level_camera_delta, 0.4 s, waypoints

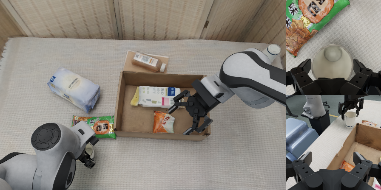R 122 689 202, -68 58 -45, -49 10 86, 85. L -229 811 114, 0 100 2, 73 1 -68, 85. Camera 876, 0 91 41, 100 0 0

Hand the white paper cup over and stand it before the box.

R500500500500500501501 L505501503498500500499
